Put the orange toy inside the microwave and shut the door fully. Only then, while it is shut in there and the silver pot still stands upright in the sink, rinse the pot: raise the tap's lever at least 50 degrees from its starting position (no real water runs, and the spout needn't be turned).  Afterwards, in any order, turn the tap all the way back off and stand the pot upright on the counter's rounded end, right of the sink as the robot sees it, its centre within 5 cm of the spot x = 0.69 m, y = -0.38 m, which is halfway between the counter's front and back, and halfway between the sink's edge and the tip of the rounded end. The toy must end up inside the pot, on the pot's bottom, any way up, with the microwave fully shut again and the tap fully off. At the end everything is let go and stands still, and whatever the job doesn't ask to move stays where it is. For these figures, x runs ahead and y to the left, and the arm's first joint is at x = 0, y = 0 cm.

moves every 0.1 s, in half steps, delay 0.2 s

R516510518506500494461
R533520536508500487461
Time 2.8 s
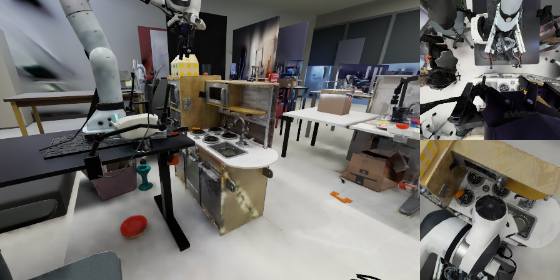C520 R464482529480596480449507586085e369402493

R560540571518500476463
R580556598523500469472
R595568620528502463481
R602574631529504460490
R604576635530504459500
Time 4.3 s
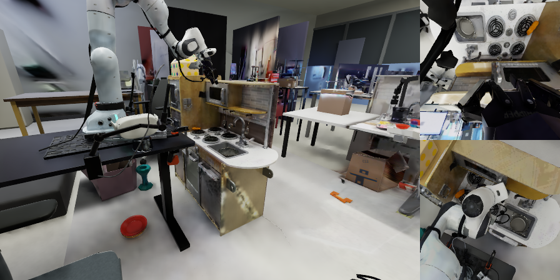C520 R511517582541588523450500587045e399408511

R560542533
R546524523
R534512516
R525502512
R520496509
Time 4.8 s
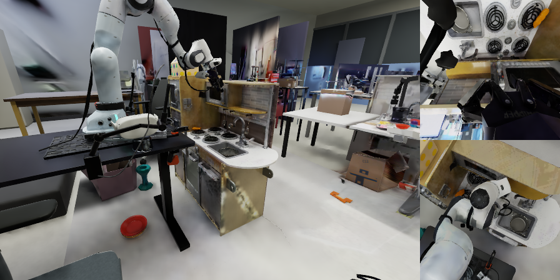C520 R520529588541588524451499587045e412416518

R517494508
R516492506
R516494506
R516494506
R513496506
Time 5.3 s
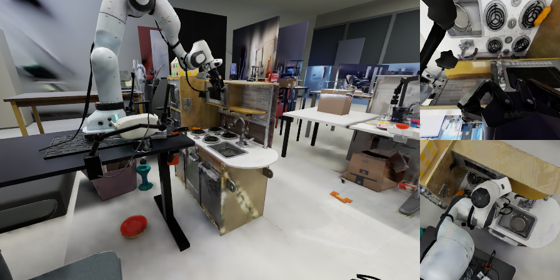C520 R521530588542587525451499587045e413417519

R508498505
R504500502
hold
hold
hold
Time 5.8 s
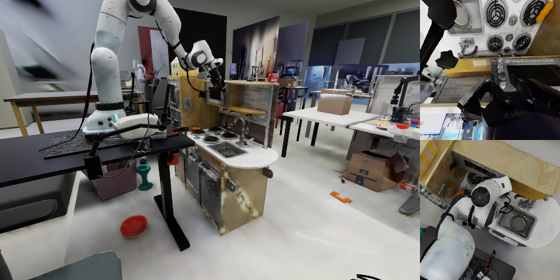C520 R523529589543587525451500587045e414417519

hold
R500500500500500500460
R500502500500500500460
R500502500500500500460
R500504500500500500467
R501504502500500500476
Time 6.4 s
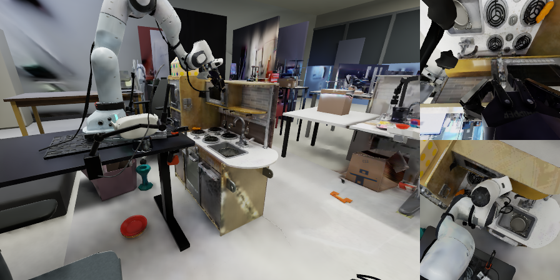C520 R523529589543587525451500587029e414417519

R503506498500500500483
R485506491497508502483
R465508482496516505483
R424508471495532510490
R384508461495544518490
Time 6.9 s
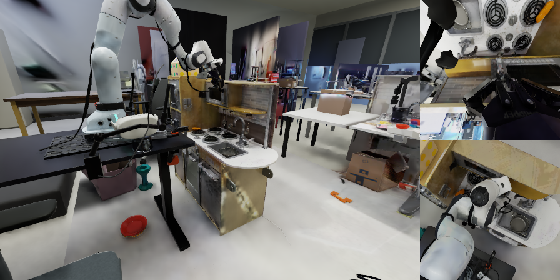C520 R523529590544587524452500588018e412417520

R344508458495554525490
R319510460494558528490
R304510475495560529490
R299508488498560530490
R299508507500560529490
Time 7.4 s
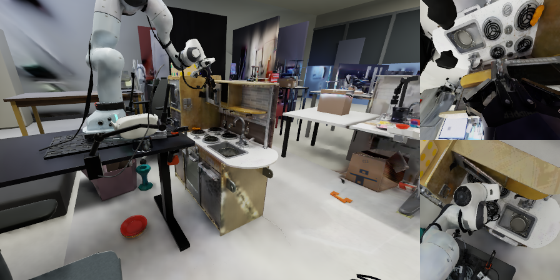C520 R507529585542590509479500598019e402412521

R302508522501560528490
R308508542503558527490
R315510556506558527490
R321510574510558527490
R332510586512558526490
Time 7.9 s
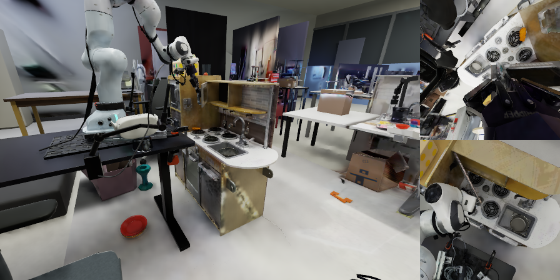C520 R477529585529595494519501598018e391407515

R348510597513554523490
R365510600513552523490
R396510589510544520490
R423510576506536517490
R447510558504526514490
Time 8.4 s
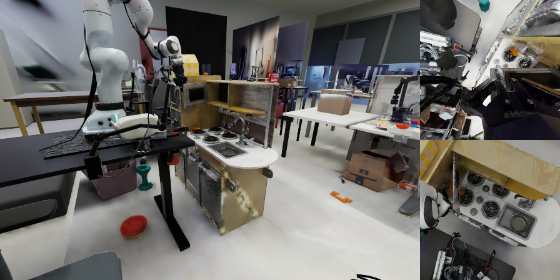C520 R450529599515599493553498585018e386406515

R461510547503520512490
R472510535502514511490
R480510528503510508490
R485510521503506508490
R489510517502504506490
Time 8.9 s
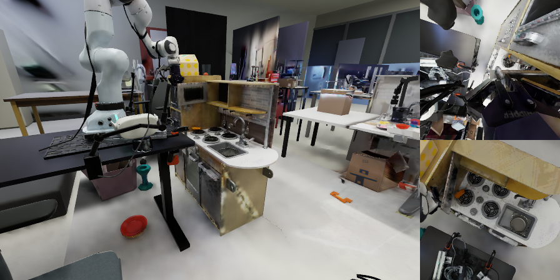C520 R442529607509599494565498576018e385407519

R491510515500504507490
R493510514500502507490
R492510513500502507490
R492510513500502507490
R492510513500502507490
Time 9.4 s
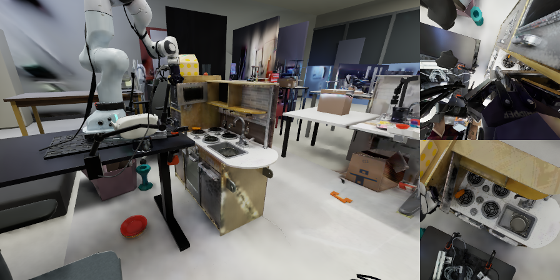C520 R441529608509599494566498575018e385407519

R492510513500502507490
R492508513500502507525
R492506513500502507525
R492482510500502507525
R489458505500502507517
R485418495500502507508
R480384484498500508500
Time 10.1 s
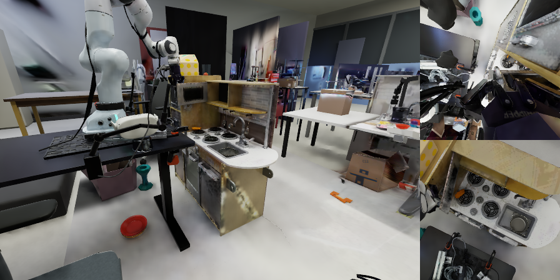C520 R442528610509599495566497575039e385407519

R510378453499486510500
R540386426499468510500
R570428416499450510500
R584466419497440509500
R583498437495434508500
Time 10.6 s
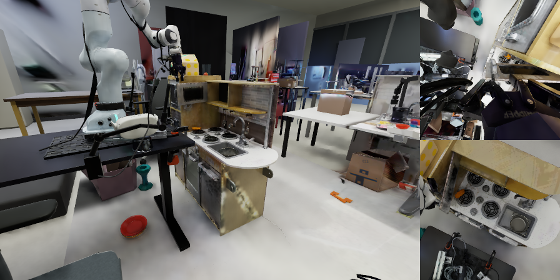C520 R448511607510599497561497580043e384405513

R579518456494430506500
R577524476498428504500
R579530486499426503500
R574538492501426502500
R566544495503428501500
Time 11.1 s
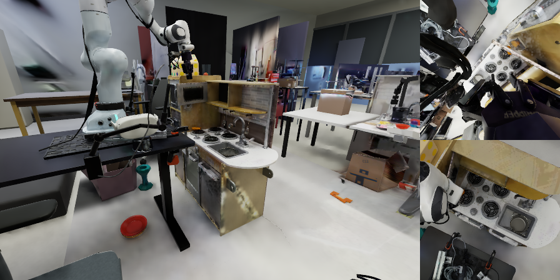C520 R467509596512599498525499597043e386405510

R551556498504428499500
R538564499508430497500
R520576501511430495500
R506584498513430494500
R499588496513430494500
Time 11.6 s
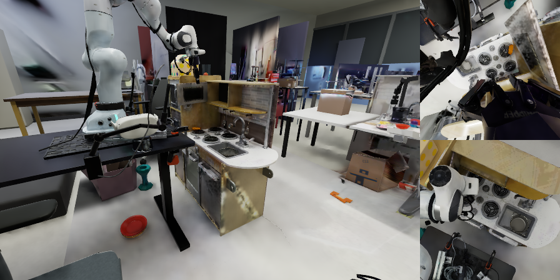C520 R480517595515599505481498598043e391407515

R496590493514430493500
R495588496514432493500
R495588496516432492500
R498588497515432490500
R499588496517430489500
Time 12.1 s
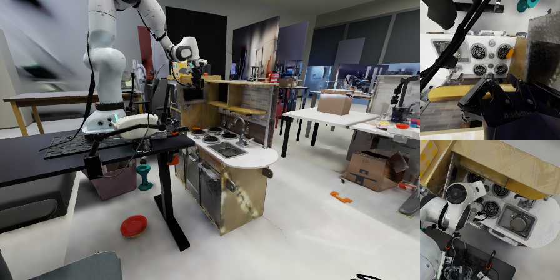C520 R483533595516597520442493581043e396409519

R501588497516430487500
R503588498516430487500
R503586505516430487500
R506584513518432488500
R506584527520432487500
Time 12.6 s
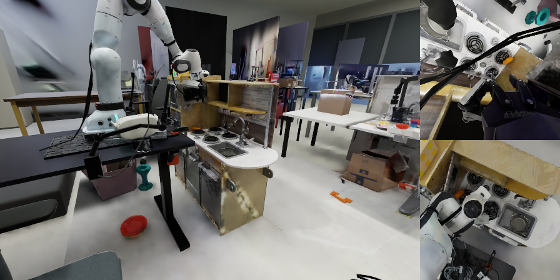C520 R483549594510593534413492549043e406415523

R501584538521432489500
R496586553521432489500
R489584564522432490500
R479584578523432492500
R474582588524432494500
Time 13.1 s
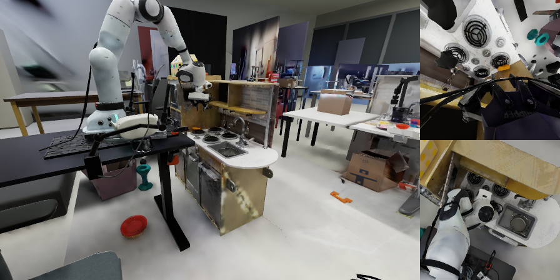C520 R483565596500590543400497507043e422424523

R470580596526432495500
R467580600524430496500
R471576598524434496500
R473570594523438495500
R479556581521448496500
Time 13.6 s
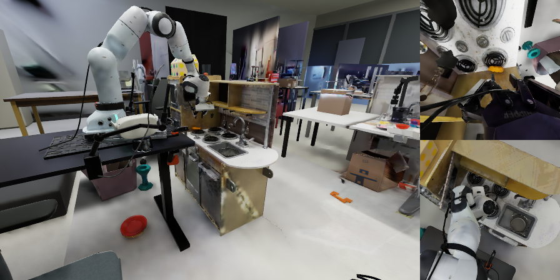C520 R478582609484586548406502466043e434440526

R480542572518458498500
R485524558516468499500
R490510547514474500500
R492500536512482500500
R492494529510486501500
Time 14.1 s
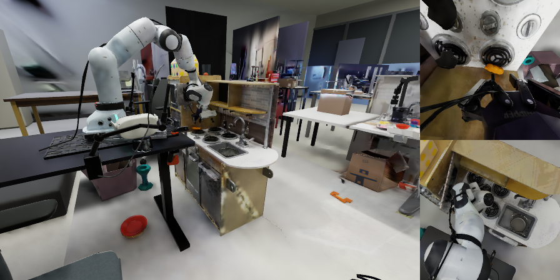C520 R474594619474584548419508442043e440454530

R491488523508488502500
R489486519508490505500
R489484517508492505500
R490484514507492503500
R492486513507492503500
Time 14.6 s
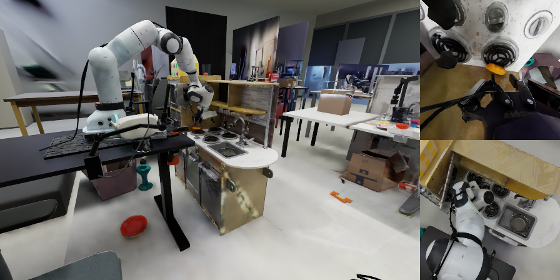C520 R474596622472583548421509439043e441457531

R492486513507492503500
R493486512507494503500
R495490508
R496492505
R497496502
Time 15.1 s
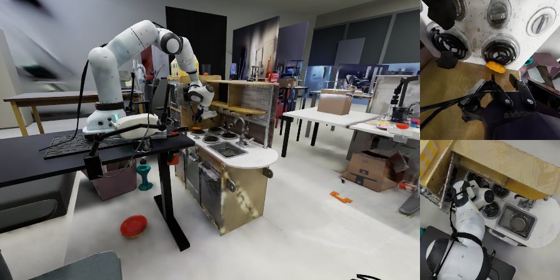C520 R474595623470582549423510437043e441457531

hold
hold
hold
hold
hold
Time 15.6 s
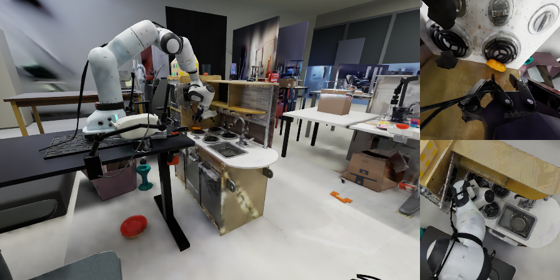C520 R474594623469581550424510436043e441457531

hold
hold
hold
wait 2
R498506504499494498540
R497512509501486497540
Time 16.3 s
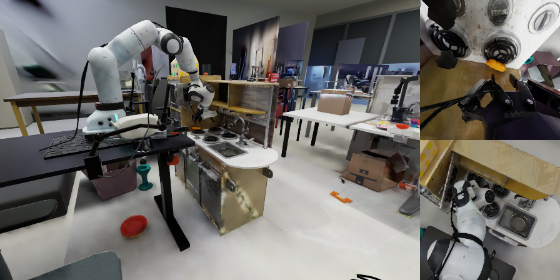C520 R473594624469581550423510437043e442457531

R494524520501474497539
R496536531501464494530
R500546536500464493521
R504554536499464491513
R504560528497474492500
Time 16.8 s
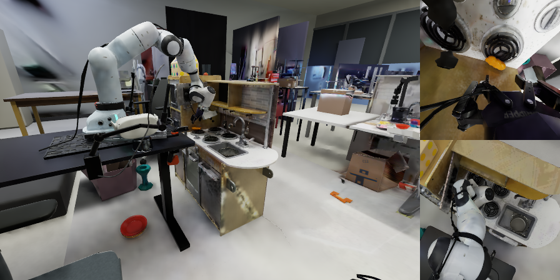C520 R471595626463579548431512428075e442460532

R504564524497482495500
R505564518497488495500
R506562513497492495500
R510552508495494496500
R511542502495496496500
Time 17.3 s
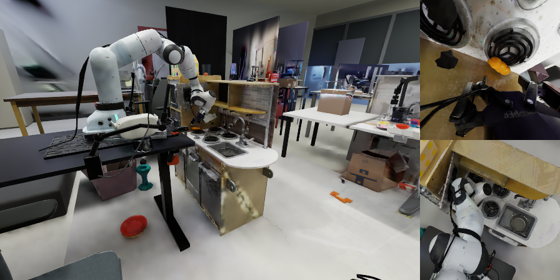C520 R469603631459579545441514421083e442469536

R513532498494496494500
R512526497494496494500
R512518497494496494500
R512516497494496494500
R512514497494494494500
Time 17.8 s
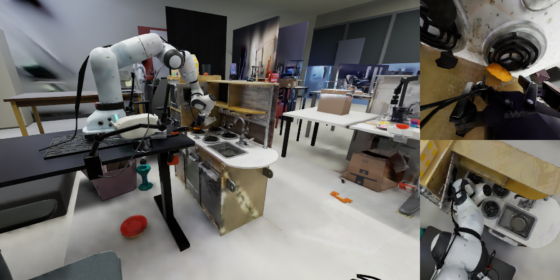C520 R468609632459579545441514421083e442474537

R512514497494494494500
R509514496494496494500
R509512496495496496500
R506510498495496496500
R504506499
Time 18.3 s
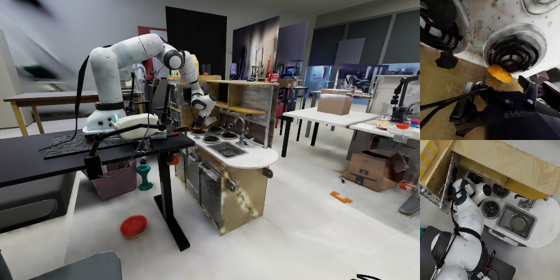C520 R469609632459580544442515420083e442475538

R503504501
hold
hold
hold
hold
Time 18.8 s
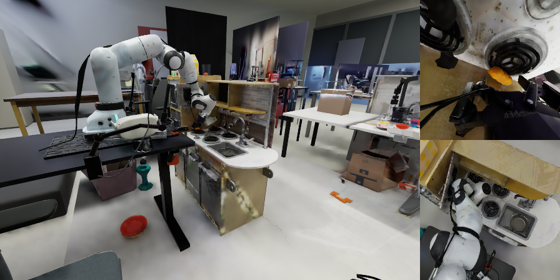C520 R470611632460581542444515419083e442476539

hold
hold
R499498491500500500460
R499498484500500500460
R500498478500500500460
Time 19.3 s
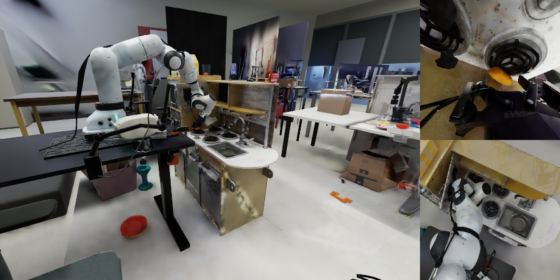C520 R470611632460581542443514419082e442476539

R498496475501500502460
R495494477501500502460
R494494480503500501460
R495496484502500499460
R494496487501500497460
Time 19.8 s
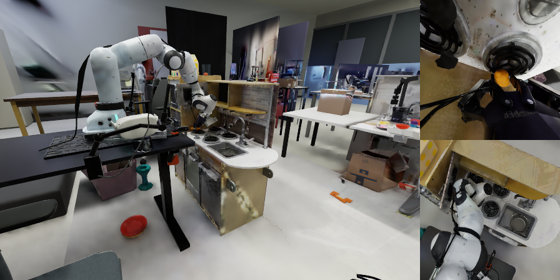C520 R470611630459581542443513419043e442476538

R492496488501500497461
R491496489501498497461
R491496489501498497462
R493496490
R496496493
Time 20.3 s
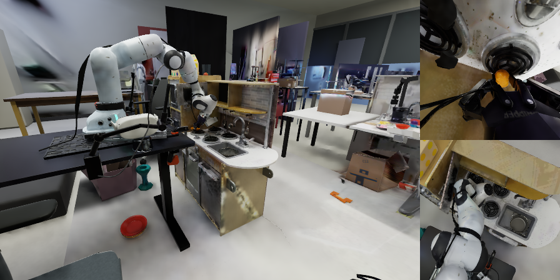C520 R471611629459581542442513419039e442475538

R499496498
hold
R501496502
R501496502
R501496502
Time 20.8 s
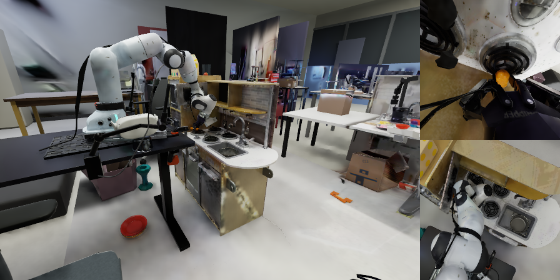C520 R470611628459581541443513419037e442474537

R502496503
R502496503
R502496503
R507476493
R512454482500502500490
R523436461494518499490
R529426443490534499490
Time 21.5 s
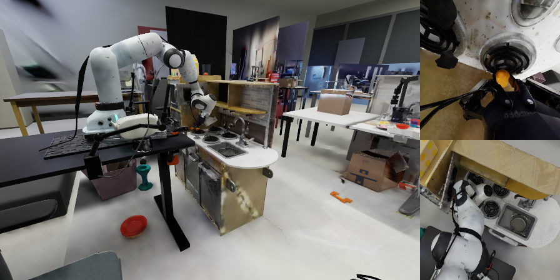C520 R470609628460581542443514419036e443472536

R530422428486550500490
R527422420481560500490
R524422423481566503490
R521422426479568504490
R523422433478568507490
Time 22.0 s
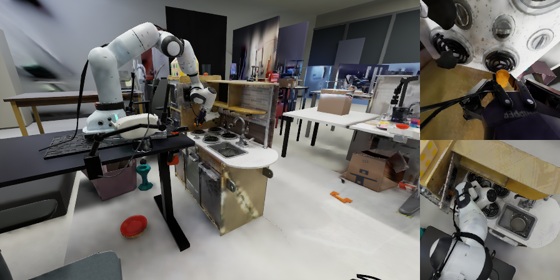C520 R478598618472585545426512433036e442459531

R525422436478570507490
R530422435480570506490
R533424438480570506490
R532422443480572506490
R533422448480572506490
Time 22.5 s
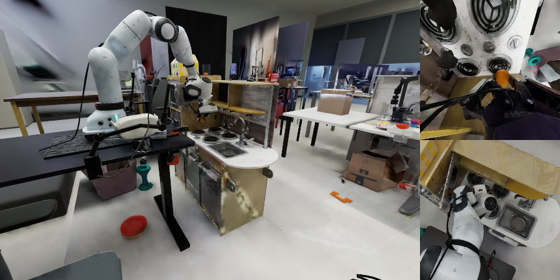C520 R485585606489589543406504467036e435442527

R529418457483572506490
R529416464486572504490
R527412473489572505490
R525410479491574504490
R523410485492572505490
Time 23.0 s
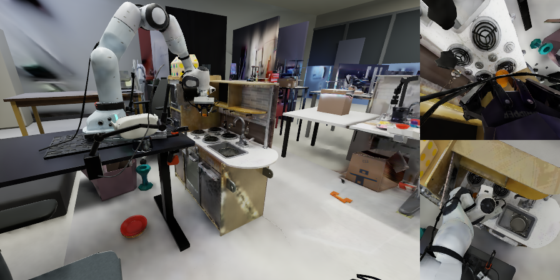C520 R491572595503594534400500509036e424430529

R523408487492572505490
R521410489492572505490
R520410490493572507490
R518412491495570508490
R521412491497570507490
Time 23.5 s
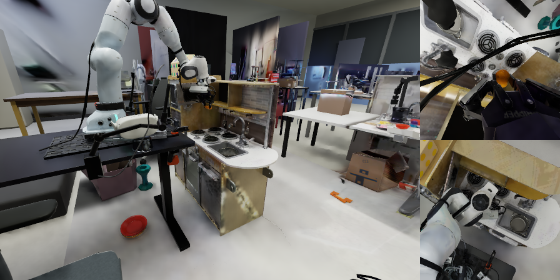C520 R497556591516596525414501552036e411421531

R531422496506566494490
R543432503512562485490
R552450514521552470490
R561466520525544458490
R566482536529532453490
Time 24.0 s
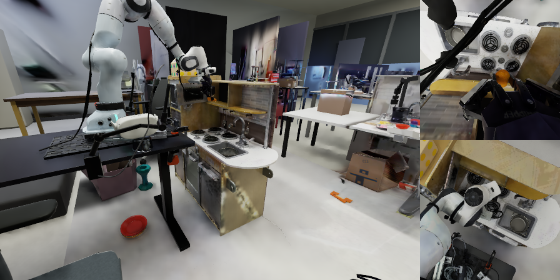C520 R504542589528594519442501581036e403417532

R572494548531524449490
R572514577529504457490
R572532599526486466490
R570542612522470476490
R577542619522464479490
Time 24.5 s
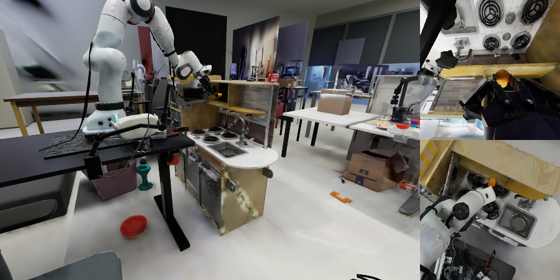C520 R512538595556578529452502588036e407421534

R576540617521462481490
R574540617521464484490
R566542605518472488490
R563542593516480492490
R555542574513490494490
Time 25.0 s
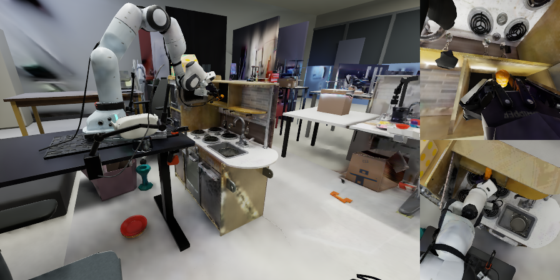C520 R519544612555567550431502572036e428434529

R550542558509496496490
R540536543506500498490
R533530533
R528522525
R526516521
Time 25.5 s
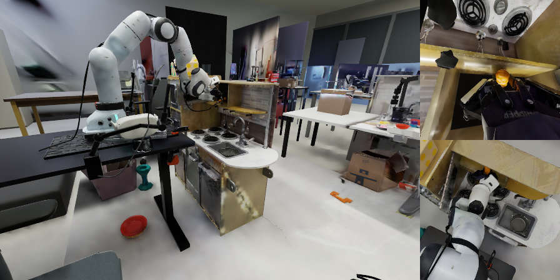C520 R524550621552563557426500568036e436444528

R522512519
R519510519
R519512519
R518512517
R517510515
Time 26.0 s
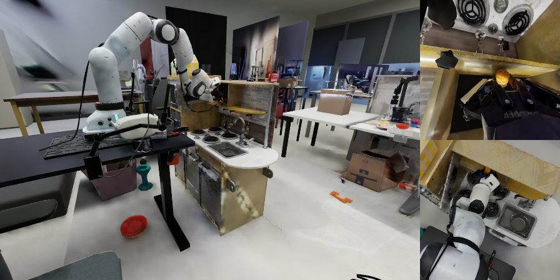C520 R525551622552563557426500568036e437446529

R515506512
R511502510
R508498505
hold
hold
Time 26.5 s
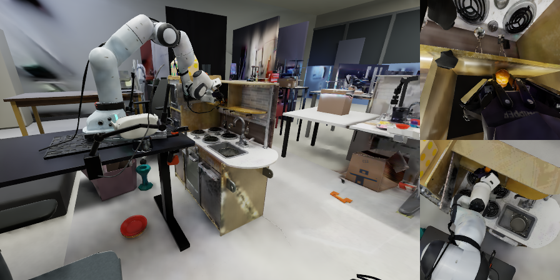C520 R527552624553562558426499568036e438449530

R497500495
R497500495
R497500495
R497500495
R497500495
R497500495
R497500495
R497500495
R497500495
R498500497
R496500498
R496500498
R496500498
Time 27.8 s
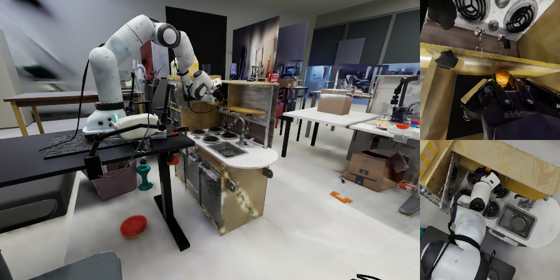C520 R528552624553562558426500568036e438450530

R496498498
R496498498500500500526
R497496499500500500526
R497496499502500499526
R500494500502500499519
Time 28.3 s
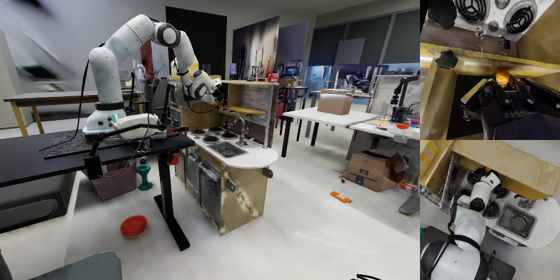C520 R528552624553562558426500568039e438449530

R492480491502500499511
R482466480
R464444459500502500500
R450426442499504503500
R444418432498506504500
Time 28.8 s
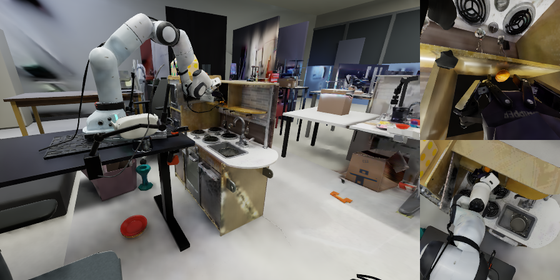C520 R526551622552563557426500567062e437446529

R439418428499508506500
R444432436497508507500
R451446446497506507500
R462462460499506506500
R474472471499506506500
